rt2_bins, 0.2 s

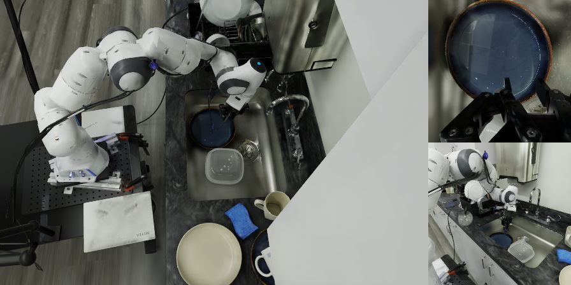R 610 93 -32, -28 1 -96, 96 5 -28, 39. Camera 394 -605 1152, 10 44 -89, 98 -20 1

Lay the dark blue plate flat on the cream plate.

0 133 126 119 127 129 117 144
